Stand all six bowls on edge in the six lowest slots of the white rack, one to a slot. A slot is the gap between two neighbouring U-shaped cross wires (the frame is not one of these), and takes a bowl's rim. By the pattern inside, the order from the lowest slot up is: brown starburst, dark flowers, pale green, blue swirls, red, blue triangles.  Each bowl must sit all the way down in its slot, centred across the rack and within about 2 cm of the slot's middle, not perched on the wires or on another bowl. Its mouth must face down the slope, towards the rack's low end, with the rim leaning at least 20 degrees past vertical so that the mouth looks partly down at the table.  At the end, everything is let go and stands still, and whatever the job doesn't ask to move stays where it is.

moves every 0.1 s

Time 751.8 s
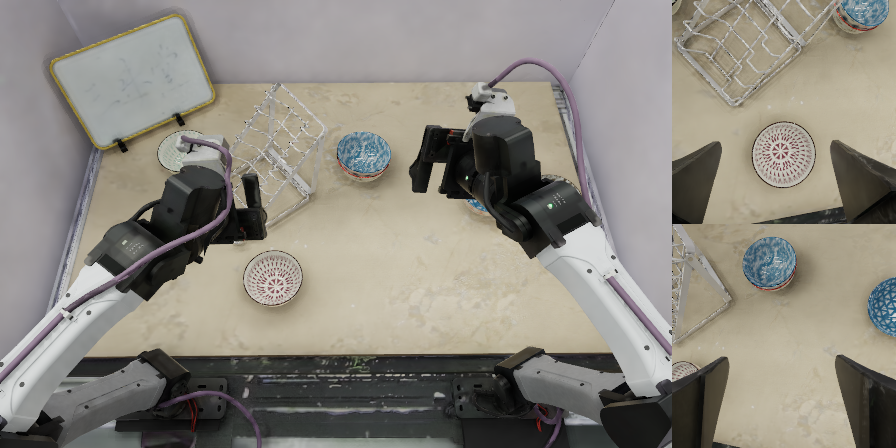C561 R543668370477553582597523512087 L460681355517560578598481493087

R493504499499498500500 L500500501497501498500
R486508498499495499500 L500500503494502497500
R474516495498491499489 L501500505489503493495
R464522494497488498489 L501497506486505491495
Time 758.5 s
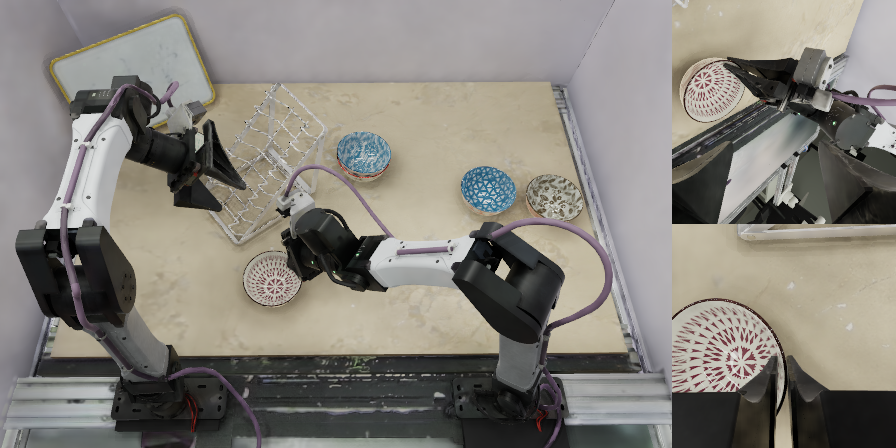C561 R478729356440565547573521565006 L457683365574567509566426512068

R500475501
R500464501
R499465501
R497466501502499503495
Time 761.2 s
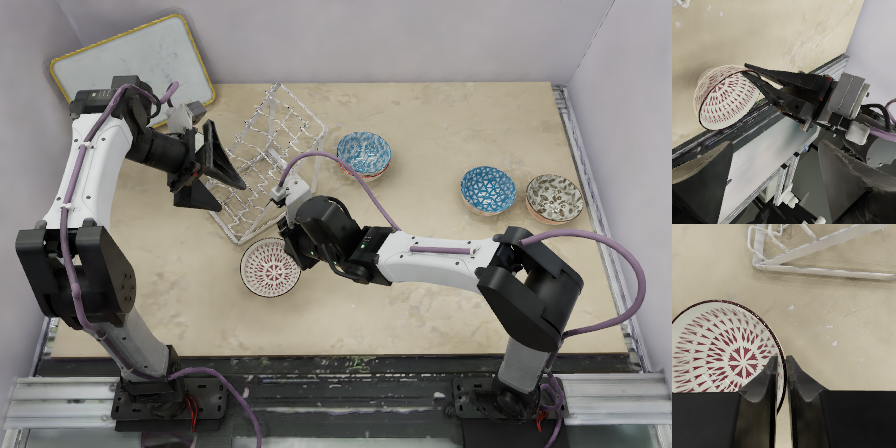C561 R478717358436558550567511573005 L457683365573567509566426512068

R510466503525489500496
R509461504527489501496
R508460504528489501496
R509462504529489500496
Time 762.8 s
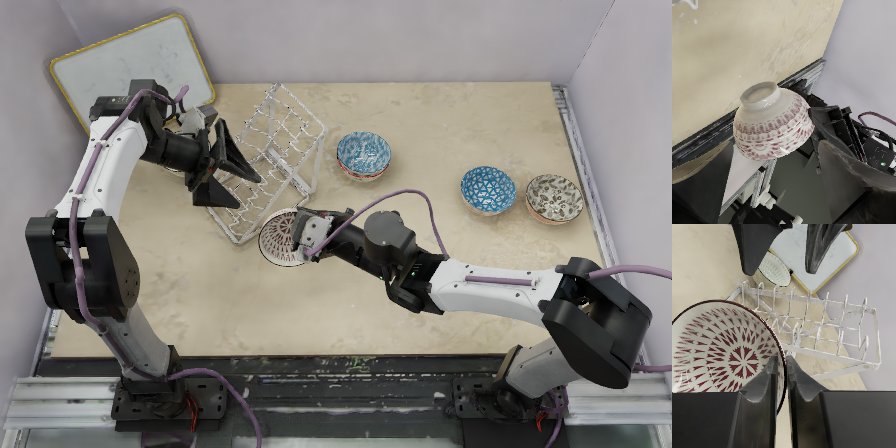C561 R483685360415508552536438569005 L463686369580560509557421521068

R507474498519496503496 L519502509494500489500
R507476498517497503496 L519502508494500489500
R507479498515498503496 L517503507495501490500
R507480498514498503496 L516503506495501491500
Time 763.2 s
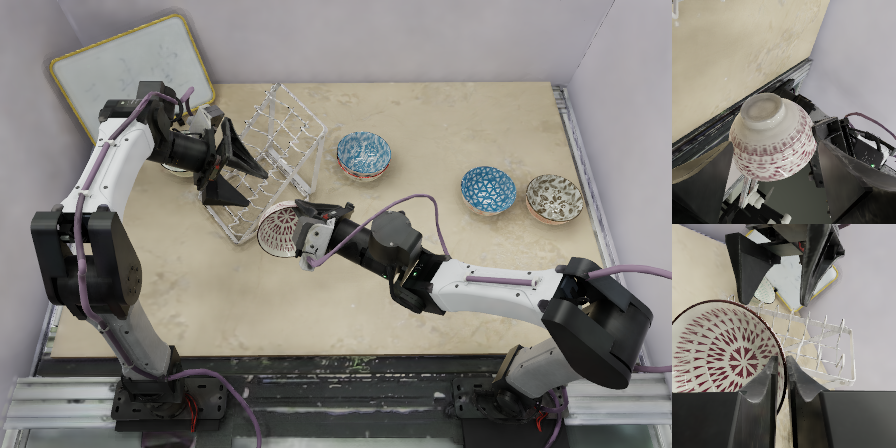C561 R483680360413500549535430562005 L467686370583555508552418525068

R507482498513499503496 L515502505495501491500
R507484498513499502496 L515503505494501491500
R507486498512499502496 L515504504494501491500
R507490498509499501496 L512503504495502492500
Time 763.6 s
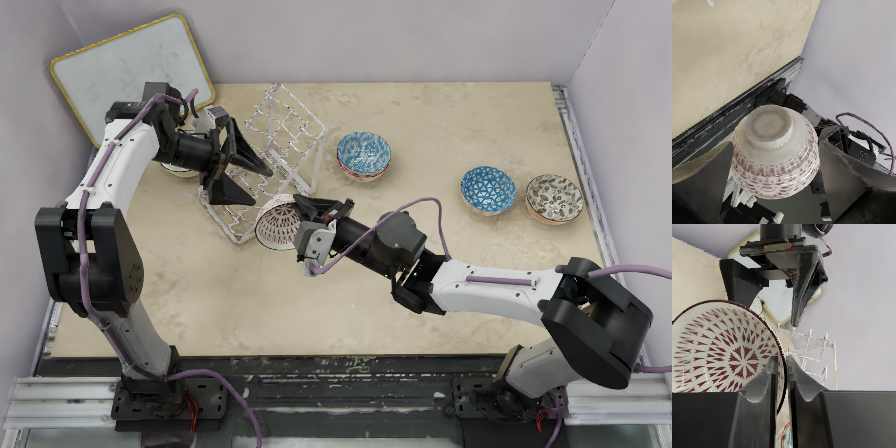C561 R483676359412494547535424556005 L469687371585552507548417527068

R507494499506500501496 L510502503496502494500
R507497499504501501496 L508501502497502495500
R507499499503501501496 L507501502498502495500
R507499499 L507500502498502495500
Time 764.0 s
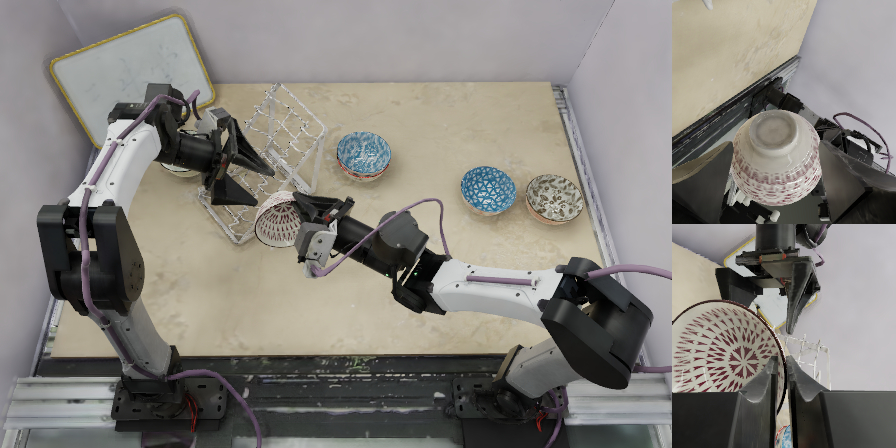C561 R483675359412492546535423554005 L470687372586551507547416528068

R507501499 L507500502498502496500
R506501500 L506501501498502496500
R505498500 L504500501
R504494500 L502498501
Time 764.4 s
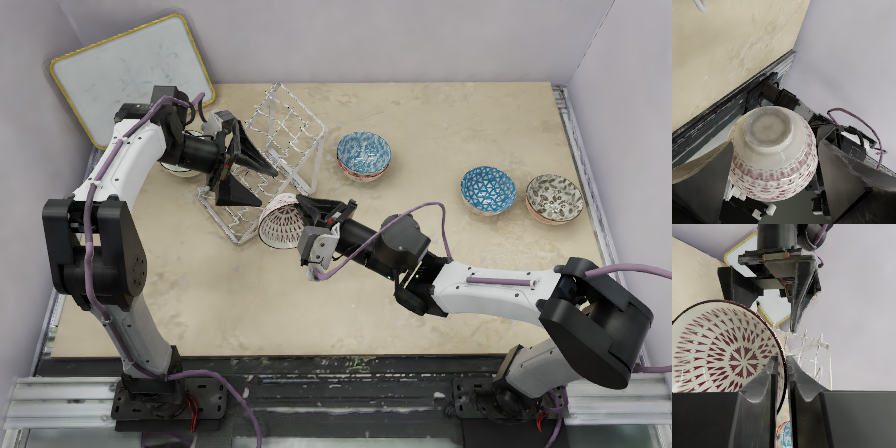C561 R484677359412492546535422553005 L471688372588548504545416530068

R502493499 L500497501
R501495499 L500498501
R500498500
hold
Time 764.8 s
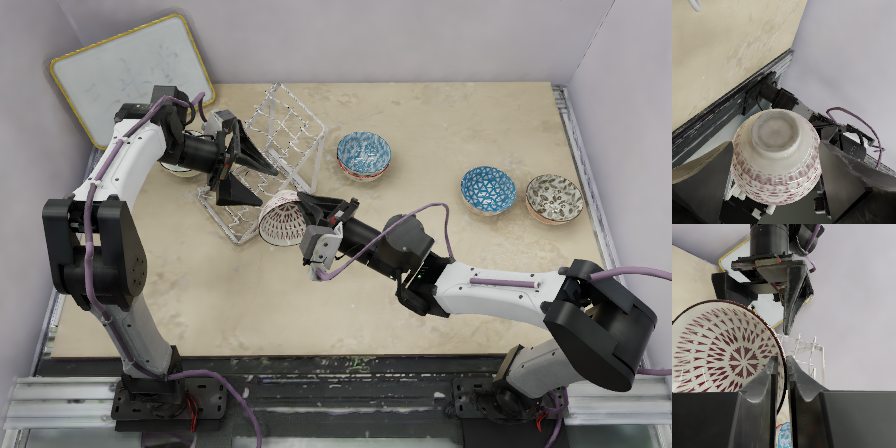C561 R484674359412490546536422552005 L471687372588547504544415530068

R500503501
R500503501
R500503501
R499503500
R499503500
R499502500
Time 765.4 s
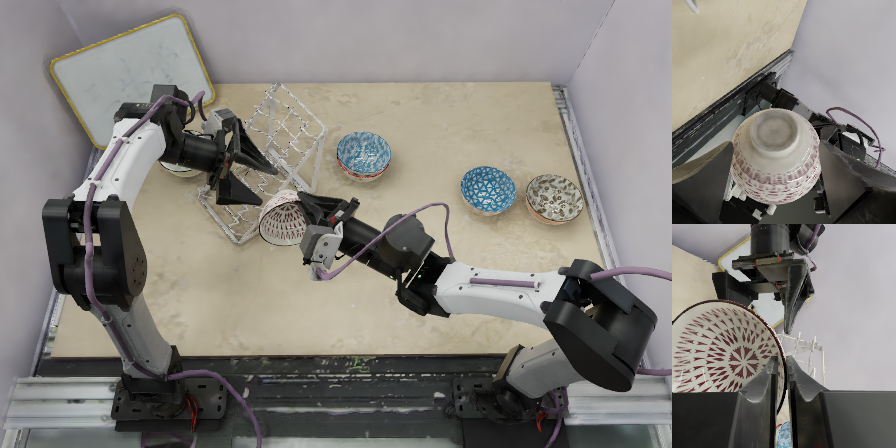C561 R484674359412490546536422552005 L471687372588547504544415529068

R499503500
R499502500
R499502500 L506502498501499501500
R499502500 L512503495
R499502500 L516505491
R499502500 L516506487
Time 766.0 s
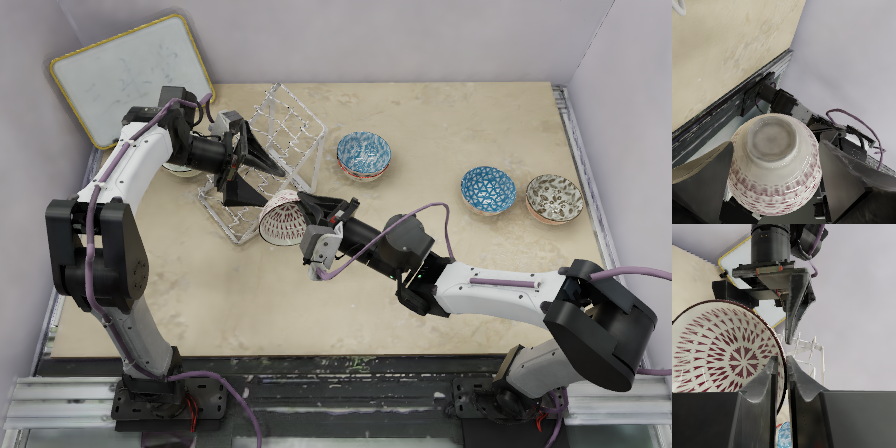C561 R484674359412490546536422552005 L475688371589546503543415529068

R499502500 L512505488
L507504493502498502500
L505505494502498502500
L504506494501498503500
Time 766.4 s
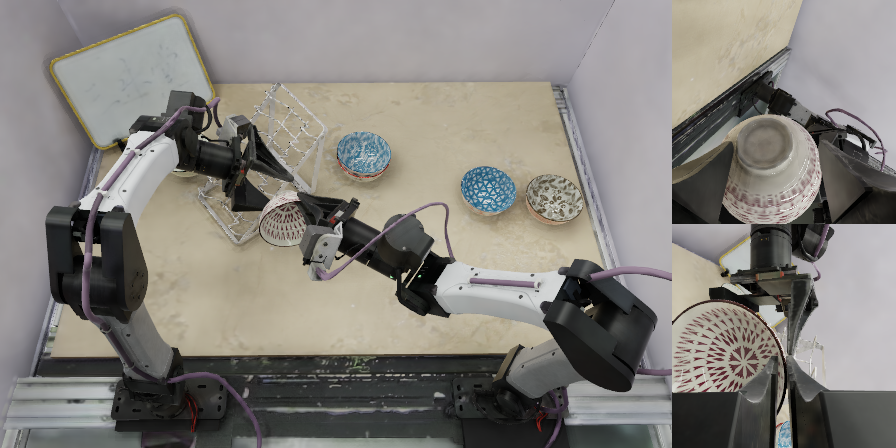C561 R484675359412491546536422552005 L479688369589545504543414529068

L504507492501499503500
L505506491501499503500
L503506493501499503500
L501506494501499503500
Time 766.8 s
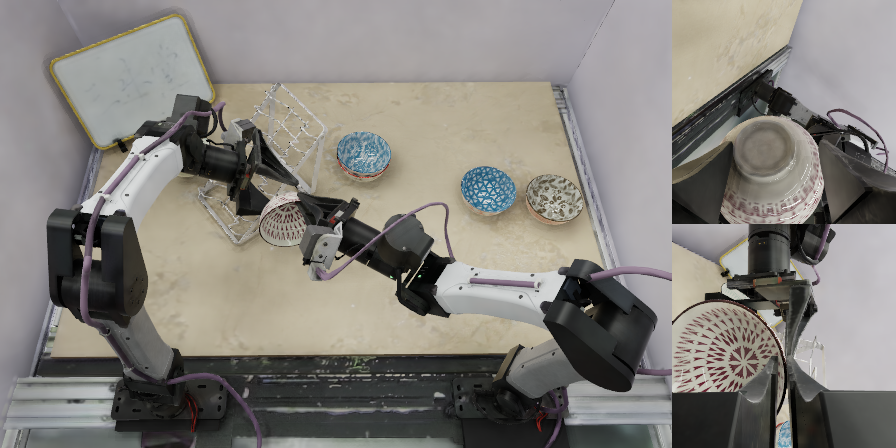C561 R484675359412491546536422552005 L481689368589546503543415529068

L499505496502499503500
L498505496502499503493
L499506495501499503493
L499505495501499503491
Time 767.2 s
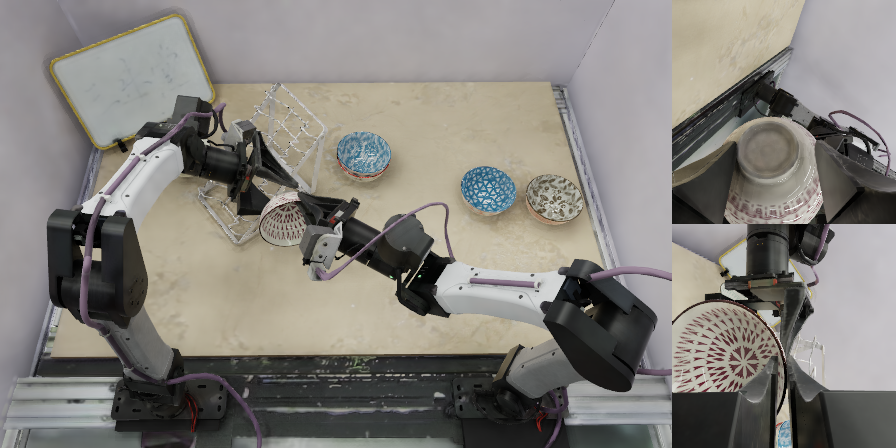C561 R484675359412491546536422552005 L480690367588547503544415529061

L500503495502499502495
L500502496501499501493
L501501497500500500495
L502501497498500500492
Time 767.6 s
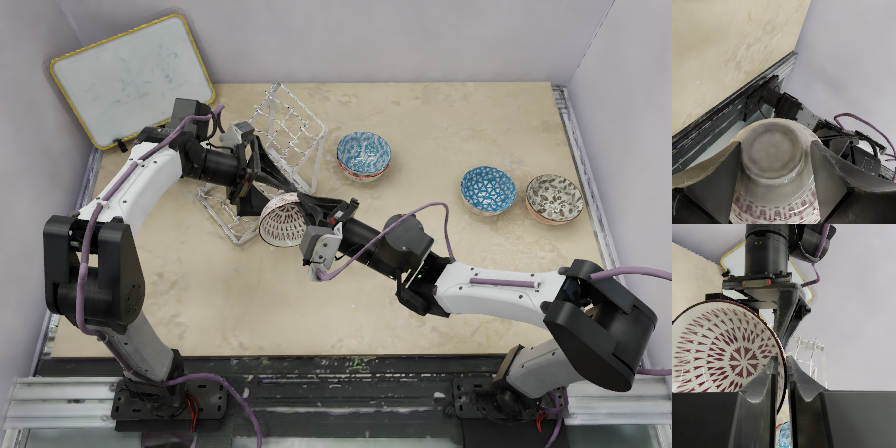C561 R484675359412491546535422552005 L480690367587548506545415527054

L502500497498501499495
L502500497498501499460
L503499497498501499460
L503499496499501498460
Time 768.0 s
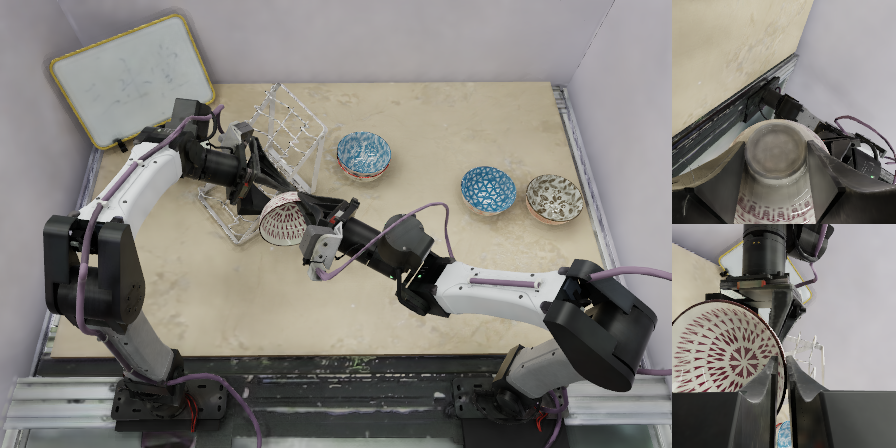C561 R485675359412490547536422551005 L480691367587549506546416528048

L503499496499501498460
L503499496499501498460
L502498496
L502497496
